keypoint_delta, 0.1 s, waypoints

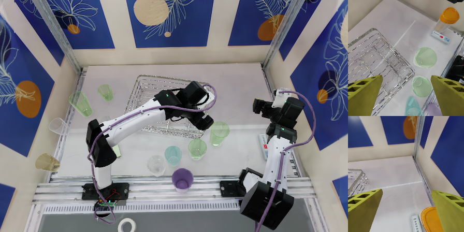R 403 718 503, 15 44 88, 99 0 -17, 93. L 100 717 447, 49 80 35, 59 -2 -81, 92. Camera 950, -1 85 52, 100 1 0

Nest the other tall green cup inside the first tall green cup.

R500499499500502501500501500 L575536488506494478527492502
